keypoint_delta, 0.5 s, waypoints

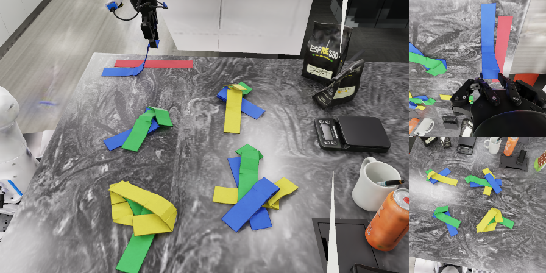R -164 580 1056, 12 99 0, 5 -1 100, 49. Camera 711, 1 70 72, 100 -1 0

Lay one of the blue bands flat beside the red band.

R560575498524495536518496456
